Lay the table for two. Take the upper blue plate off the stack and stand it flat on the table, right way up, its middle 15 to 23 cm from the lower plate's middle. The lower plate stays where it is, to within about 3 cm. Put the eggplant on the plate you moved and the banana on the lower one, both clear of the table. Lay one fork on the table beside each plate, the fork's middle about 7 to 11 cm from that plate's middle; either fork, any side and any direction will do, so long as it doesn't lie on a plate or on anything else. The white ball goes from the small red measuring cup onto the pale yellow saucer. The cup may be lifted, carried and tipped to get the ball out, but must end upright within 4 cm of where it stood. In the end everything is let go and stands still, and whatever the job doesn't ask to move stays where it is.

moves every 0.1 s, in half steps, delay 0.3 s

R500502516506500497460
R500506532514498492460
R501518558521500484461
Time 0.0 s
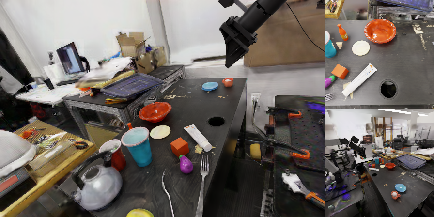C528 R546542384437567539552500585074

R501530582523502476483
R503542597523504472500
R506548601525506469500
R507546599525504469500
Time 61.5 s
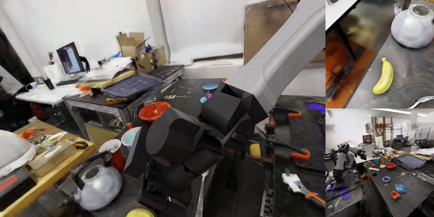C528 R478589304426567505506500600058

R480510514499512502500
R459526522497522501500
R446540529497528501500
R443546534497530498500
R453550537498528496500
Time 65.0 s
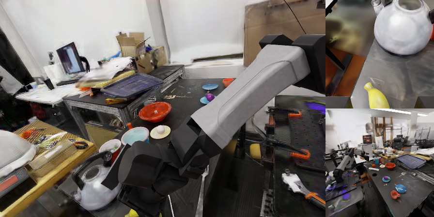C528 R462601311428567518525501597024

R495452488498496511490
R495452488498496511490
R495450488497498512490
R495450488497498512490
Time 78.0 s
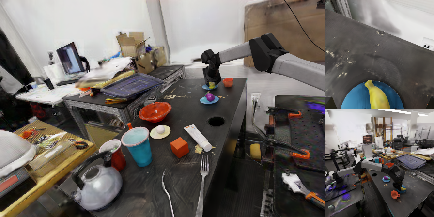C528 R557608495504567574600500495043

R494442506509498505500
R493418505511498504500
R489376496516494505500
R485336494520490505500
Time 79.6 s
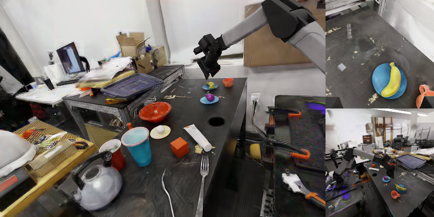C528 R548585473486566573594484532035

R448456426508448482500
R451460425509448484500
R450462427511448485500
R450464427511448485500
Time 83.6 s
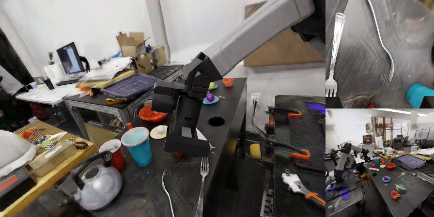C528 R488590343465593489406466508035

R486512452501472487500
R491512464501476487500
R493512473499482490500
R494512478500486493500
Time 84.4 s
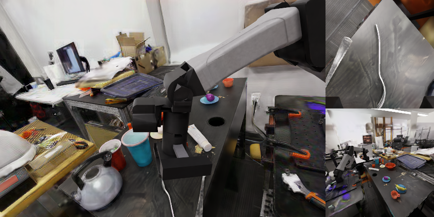C528 R481591330475595484405472483035

R485506482497494501500
R484506484497494501500
R486508485497494501500
R491508488497494498500
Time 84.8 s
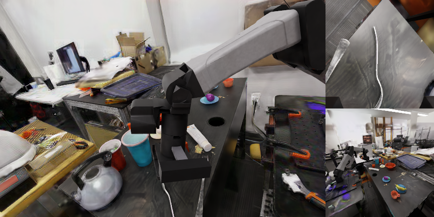C528 R479591329474595484406472482035

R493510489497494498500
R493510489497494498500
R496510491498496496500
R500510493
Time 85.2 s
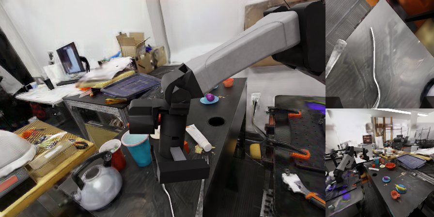C528 R478591328473595484406470482035

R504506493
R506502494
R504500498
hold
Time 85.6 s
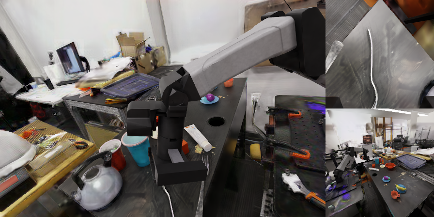C528 R477592327474595482406470481035

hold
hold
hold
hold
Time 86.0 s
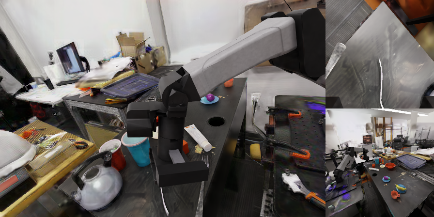C528 R478592326475595482406472480035

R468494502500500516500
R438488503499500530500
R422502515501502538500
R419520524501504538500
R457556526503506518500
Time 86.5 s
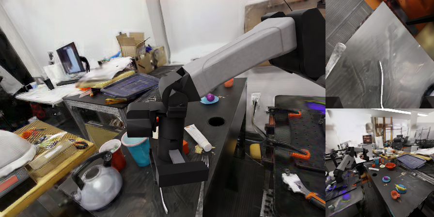C528 R476592326474595482407470480035

R491580532504506500500
R517594533505506487500
R520586530506506485500
R514572524506504490500
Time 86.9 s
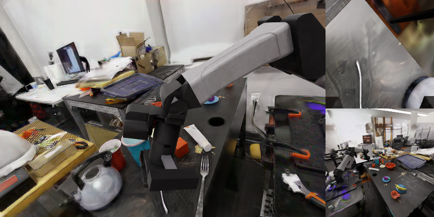C528 R468594326461590480412458480035

R507552520506504494500
R501536519505504496500
R496522519
R496520519
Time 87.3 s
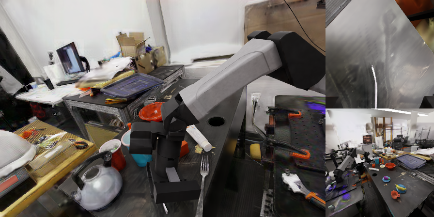C528 R470606328468593482408465481035

R498520520504504500500
R496520519503504502500
R496520519504504500465
R497520517504504500465
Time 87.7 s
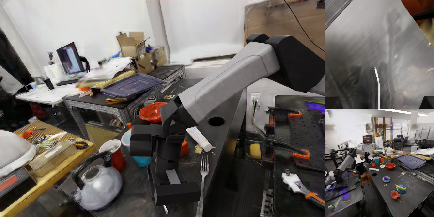C528 R471607328469593482408466480035

R499516518503504502479
R494508515
R497508512
R497508512
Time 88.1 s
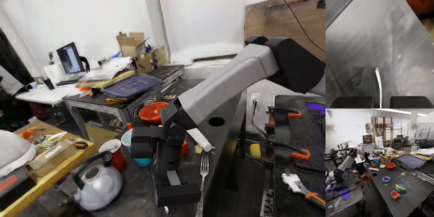C528 R471609328470594482408467481001

R495498513
R493486512503502506499
R493462512503502511499
R494438515502502513499
R500420516501502514499
R506404517502504513499
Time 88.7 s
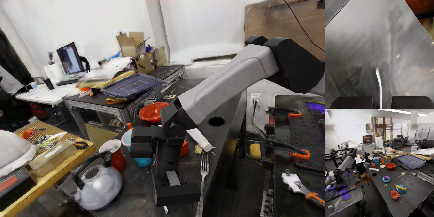C528 R471609328470594482408466481001

R505398515502504513499
R499394509503502515499
R497406501501500514499
R501420498500500512499
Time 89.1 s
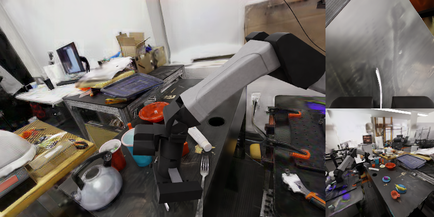C528 R472608330468593482408465482001

R499430497501500510499
R499434497501500510499
R497432498501500510499
R497432498501500510499
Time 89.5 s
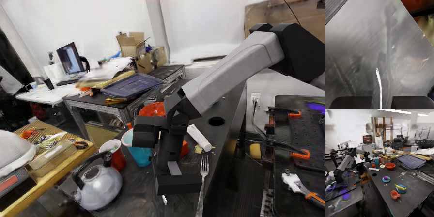C528 R472604331466593483409463482001

R497434498501500510499
R499444497500500507499
R502466497
R506492497
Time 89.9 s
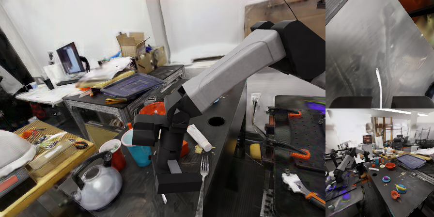C528 R471601331465592483409462482001

R509512496
R510516499
R505514499
R503512499
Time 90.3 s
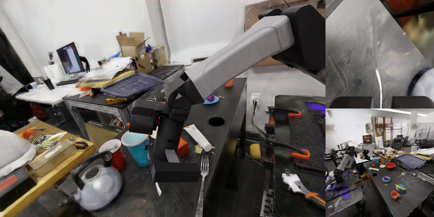C528 R470593331460590483411458482001

R500510500
R498510499
R498510499
R498510499
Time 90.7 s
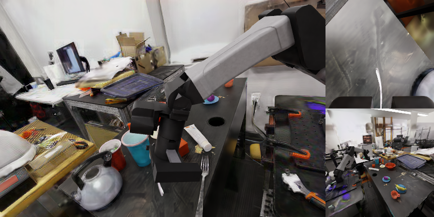C528 R471594331462591483410459482001

R498510499
R498510499
R497508501
R499508502
R498508499
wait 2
R497496501
R497496501
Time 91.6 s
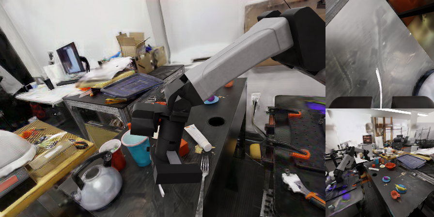C528 R472595331463591483410460482001

R496496500
R492480502500504507499
R486466504499508513499
R492448521497522517499
R499430537494538522499
R525428552494548518499
R540420563495554516499
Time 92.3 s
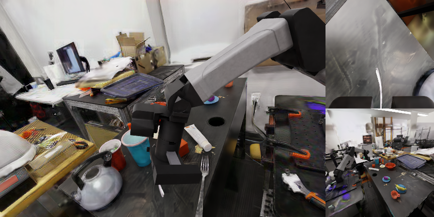C528 R471595332462591484410460484001

R545422573495556516499
R550432580495558513499
R555444581494560510499
R557452580495560509499
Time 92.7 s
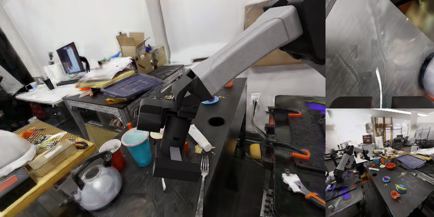C528 R477593337459591491409459502001

R557456577495558509499
R554458578497558510499
R550460580496558511499
R549464582496558511499
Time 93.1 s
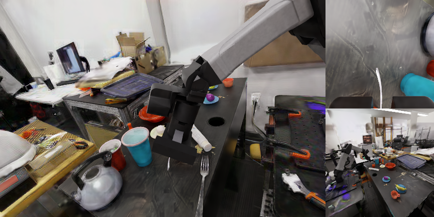C528 R486589348458591501413459527001

R546468583496558511499
R546472583497558512499
R545476582498558511499
R547478581497558510499
